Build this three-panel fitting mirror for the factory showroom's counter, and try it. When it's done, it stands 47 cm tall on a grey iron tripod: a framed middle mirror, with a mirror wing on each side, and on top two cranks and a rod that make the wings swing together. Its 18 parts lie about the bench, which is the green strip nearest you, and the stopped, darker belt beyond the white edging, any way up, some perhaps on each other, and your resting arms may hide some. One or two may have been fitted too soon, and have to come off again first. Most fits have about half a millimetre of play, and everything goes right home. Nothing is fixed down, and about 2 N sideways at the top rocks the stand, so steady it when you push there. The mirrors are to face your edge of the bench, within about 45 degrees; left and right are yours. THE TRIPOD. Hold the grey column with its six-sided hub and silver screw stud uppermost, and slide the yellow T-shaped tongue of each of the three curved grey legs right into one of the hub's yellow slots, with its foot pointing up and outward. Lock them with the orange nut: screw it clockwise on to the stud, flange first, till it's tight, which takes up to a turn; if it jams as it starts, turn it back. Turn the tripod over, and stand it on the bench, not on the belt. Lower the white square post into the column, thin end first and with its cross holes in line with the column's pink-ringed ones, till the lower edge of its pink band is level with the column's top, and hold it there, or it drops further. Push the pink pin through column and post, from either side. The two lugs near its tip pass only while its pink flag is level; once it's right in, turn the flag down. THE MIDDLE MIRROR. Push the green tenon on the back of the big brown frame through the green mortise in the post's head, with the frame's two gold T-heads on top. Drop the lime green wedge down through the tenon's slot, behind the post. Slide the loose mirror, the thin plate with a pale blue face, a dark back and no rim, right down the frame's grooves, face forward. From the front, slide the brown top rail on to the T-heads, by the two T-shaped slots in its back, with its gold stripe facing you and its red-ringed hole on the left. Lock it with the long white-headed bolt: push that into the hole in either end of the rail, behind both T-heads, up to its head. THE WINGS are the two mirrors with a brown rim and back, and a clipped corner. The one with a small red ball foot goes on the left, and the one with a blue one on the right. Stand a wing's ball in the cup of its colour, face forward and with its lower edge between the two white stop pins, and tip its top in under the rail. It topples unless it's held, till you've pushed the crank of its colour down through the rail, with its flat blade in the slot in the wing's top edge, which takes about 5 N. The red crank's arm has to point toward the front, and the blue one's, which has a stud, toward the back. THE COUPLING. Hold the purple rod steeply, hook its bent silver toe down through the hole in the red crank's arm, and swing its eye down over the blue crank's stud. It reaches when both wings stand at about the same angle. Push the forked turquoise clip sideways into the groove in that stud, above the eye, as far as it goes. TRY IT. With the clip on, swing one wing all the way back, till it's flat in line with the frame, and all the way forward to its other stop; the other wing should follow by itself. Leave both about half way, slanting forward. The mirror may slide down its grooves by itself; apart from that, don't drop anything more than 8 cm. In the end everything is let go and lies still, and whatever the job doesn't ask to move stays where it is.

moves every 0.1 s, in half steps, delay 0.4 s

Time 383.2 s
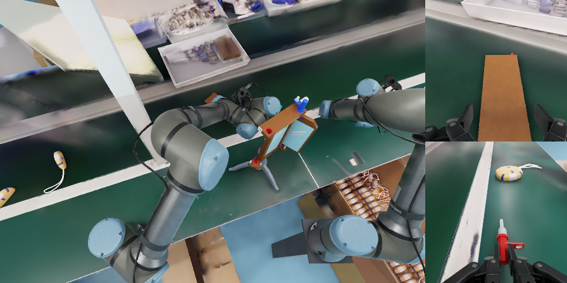C562 R706744436572564529537500407014 L512749429449570549569500572088

L494520512
L491524514
L491524514
L489524513
L490526510
L491522509
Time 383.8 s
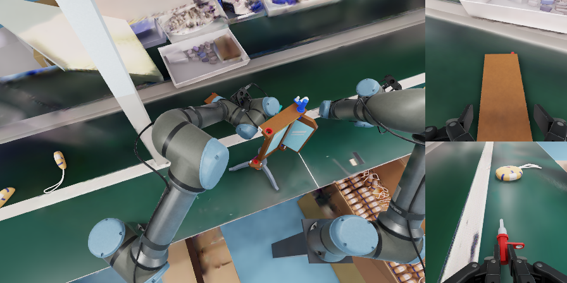C562 R706744436572564529537500407014 L511752430449570549569500572088

L493520508
L492518506
L495512504499500498460
L497504502499500498460
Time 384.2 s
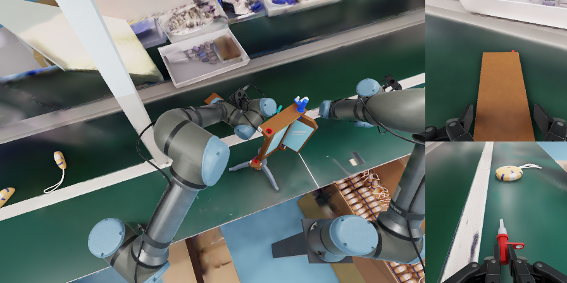C562 R706744436572564529537500407014 L509756432449570549569500572088

L499502498500500500460
L499502498500500500460
L499502498500500500460
L499502498500500500460
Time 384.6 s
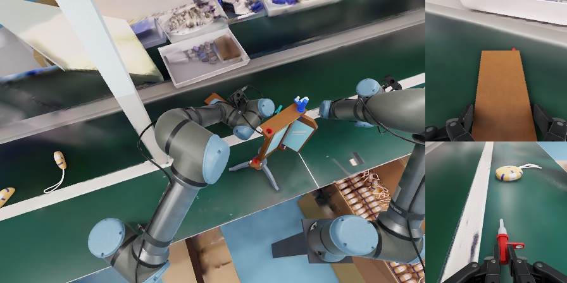C562 R706744436572564529537500407014 L508758433449571549569500572080

hold
hold
hold
hold
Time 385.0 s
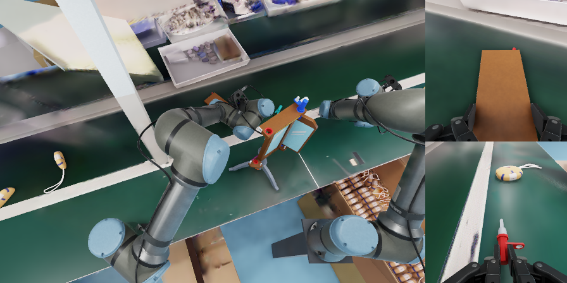C562 R706744436572564529537500407014 L508758433449571549569500572080

L499490498
L499478498
L500466500
L501460502
L501460502
L501472502
L501484502
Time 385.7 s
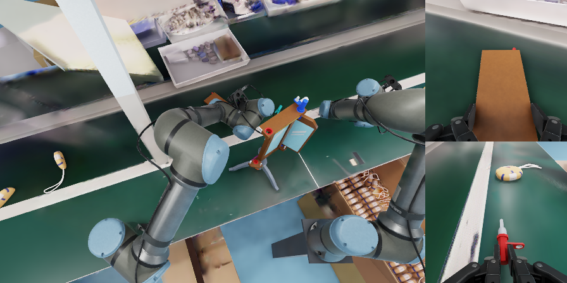C562 R706744436572564529537500407014 L508756433449571549569500572080

L501494502
L501494502
L501494502
L501496502
